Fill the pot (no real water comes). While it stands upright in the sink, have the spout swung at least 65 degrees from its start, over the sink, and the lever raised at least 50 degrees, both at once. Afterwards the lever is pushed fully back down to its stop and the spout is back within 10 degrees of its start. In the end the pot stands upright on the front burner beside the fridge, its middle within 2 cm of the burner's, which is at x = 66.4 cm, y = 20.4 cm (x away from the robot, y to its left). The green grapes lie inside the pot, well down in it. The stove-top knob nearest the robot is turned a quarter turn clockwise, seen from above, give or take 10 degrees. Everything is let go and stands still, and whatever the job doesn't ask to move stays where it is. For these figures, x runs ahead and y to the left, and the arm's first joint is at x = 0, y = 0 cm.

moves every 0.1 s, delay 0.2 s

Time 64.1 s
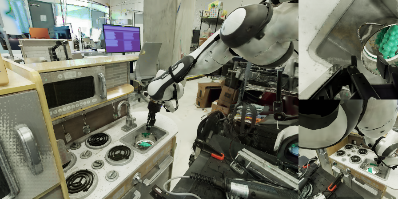C521 R500622448477597499503500400034e572497366

hold
hold
hold
hold
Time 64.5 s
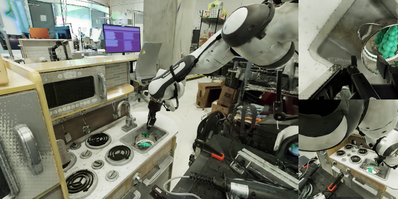C521 R501621448477597499503500400034e573497366

hold
hold
hold
hold
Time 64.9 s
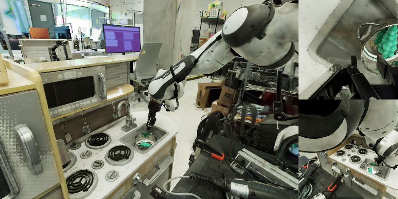C521 R501621448477597499503499400034e573497366

R494512500500494501496
R488525500500488503500
R484534501500487504495
R483540503501488505500
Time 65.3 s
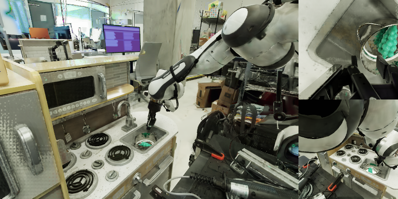C521 R501622448477597498503499400033e573497366

R485539505501492504500
R487536506502495503500
R490524507502497502500
R492513507502498502500
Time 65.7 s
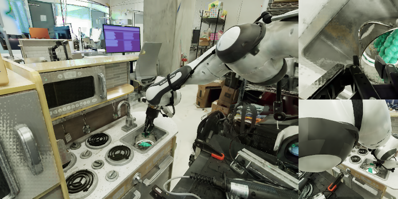C521 R497631446474597494513498401028e571509365

R494504507
R495499506
R496497505501497501472
R496498503501497501472
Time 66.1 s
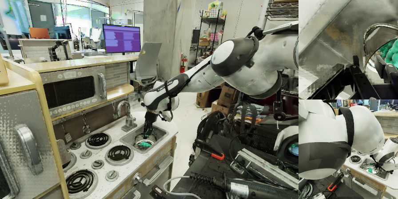C521 R496637447474596495514499401028e567518361

R495499501500498501475
R496501500500499501484
R498501499500500501492
R501503500501500501493
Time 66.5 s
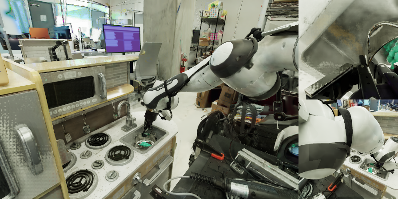C521 R495636448474596495516500401008e566518361

R502504500500500500493
R502504500500500500494e499500500
R502504500
R502504500
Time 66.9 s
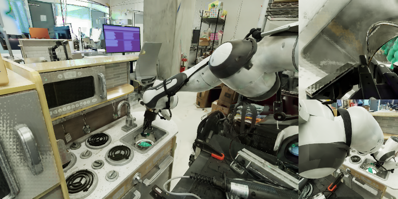C521 R494636448473596495516499401007e566519361

R502504500
R502504500
R502503503501505499494
R502502506501510499494
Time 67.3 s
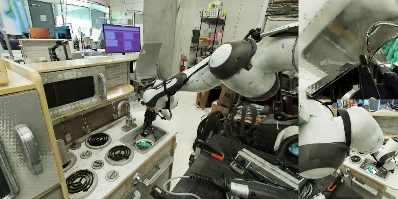C521 R494636448472596494516499401007e566519360

R502500509501514499494
R501498511502516499494
R500490509502513498494
R500483506502509498494
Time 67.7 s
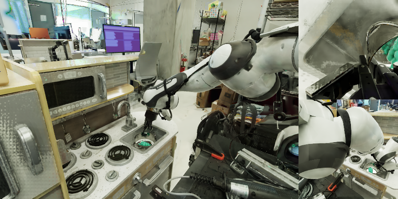C521 R495636449472596495510498400007e566519360

R501468502502505498494
R503455500501504498494e509436517
R506441498500503497494e512422518
R511433496499503497494
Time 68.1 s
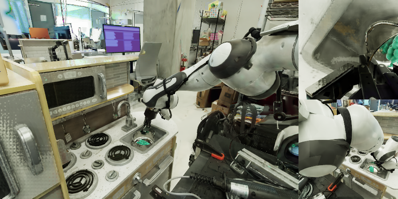C521 R494634451471596499503500400006e565518361

R514432486498505496494
R516436475498507496494
R513450461498510496494
R510462450498513496494
